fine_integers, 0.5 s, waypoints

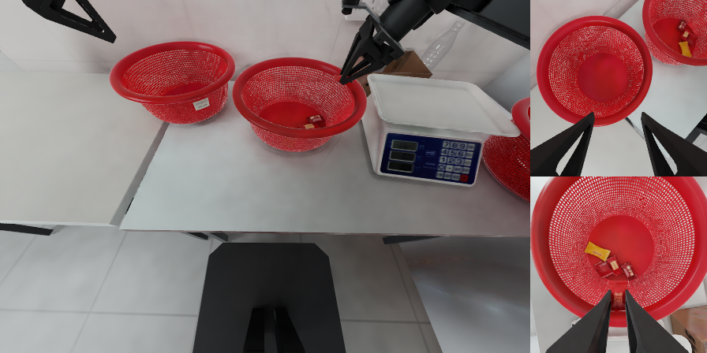R 594 -160 166, 8 42 -91, 98 -19 0, 19. L 593 331 244, 36 -36 -86, -71 -70 0, 66. Base. Camera 221 25 348, 49 0 -87, 1 -100 1
59443,-16018,16577,-21798,-17969,-4879,1878,59267,33086,24374,26271,-11063,7171,6567,0,0,0

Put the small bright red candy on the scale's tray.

58214,-20136,16431,-21565,-18069,-4990,0,59261,33086,24392,26270,-11075,7173,6501,1,-4,3
